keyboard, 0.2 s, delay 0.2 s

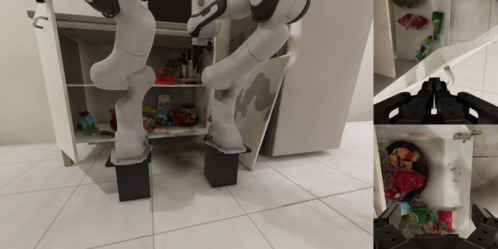R 61 -100 1095, -9 93 36, 20 37 -91, 85. L -563 -327 684, -13 87 47, 20 49 -85, 1. Camera 353, 0 25 97, 100 0 0

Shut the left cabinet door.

L> d19 f1 w38 i3 x1
